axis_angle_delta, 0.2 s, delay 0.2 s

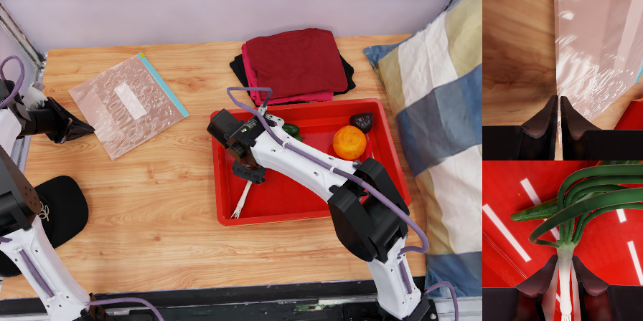R 336 -28 29, 27 -15 -95, -44 -90 2, 12. L 496 395 22, 50 -45 -74, 42 -63 66, 3. Camera 11 17 866, 40 -2 -92, -5 -100 0

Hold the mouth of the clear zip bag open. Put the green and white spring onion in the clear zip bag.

right position: 0.3 -0.4 -0.5; rotation: -0.16 -0.96 -0.24 1.3; gripper: 0.0
left position: 1.4 0.7 0.5; rotation: -0.23 -0.39 -0.89 9.9; gripper: 0.0
